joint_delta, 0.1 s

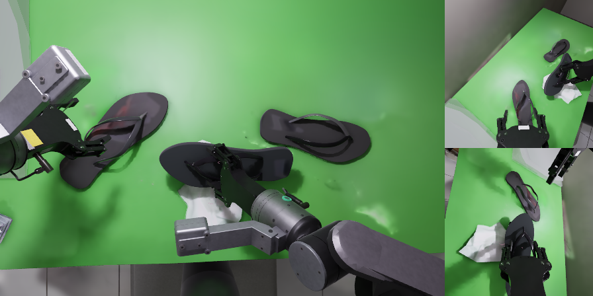R joints 9 44 -62 -121 -24 42 29, 280 -6 97, 39 46 -80, 90 2 45, 59. L joints -25 71 53 -118 -50 47 -13, 357 199 151, 28 -36 -89, -79 -62 0, 70. Camera 302 32 689, 2 -9 -100, -1 -100 9

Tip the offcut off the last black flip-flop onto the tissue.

R439520464482428488390459
